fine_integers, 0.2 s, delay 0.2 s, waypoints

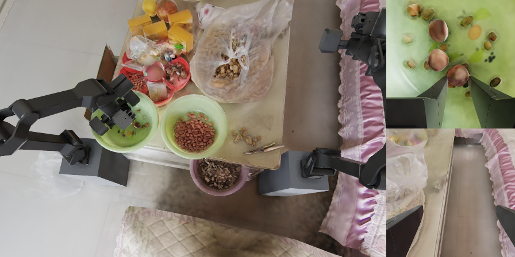R 358 -423 748, 79 -1 -62, -2 -100 -1, 86. L 149 286 485, 6 -6 -100, -75 66 -8, 24. Camera -164 9 1386, 30 1 -95, 6 -100 1
35766,-42311,74784,-28240,364,-13718,8600,14914,28552,48523,-12795,28373,-1168,2378

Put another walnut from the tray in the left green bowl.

35763,-42310,74831,-28233,351,-13739,8600,14976,28651,48525,-12852,28368,-1129,3229
